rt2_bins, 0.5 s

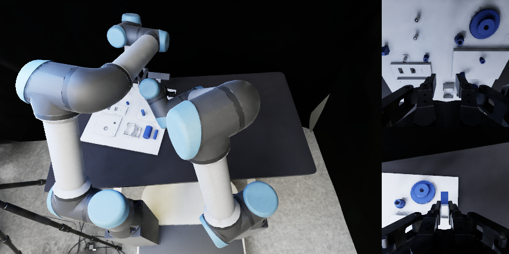R 542 78 98, 54 -11 -83, -19 -98 0, 11. L 587 212 135, -41 11 -90, -26 -97 0, 32. Camera -166 -8 1007, 49 -3 -87, -6 -100 0

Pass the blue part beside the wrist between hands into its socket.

0 123 227 126 128 128 117 254 128 128 128 128 128 128 160
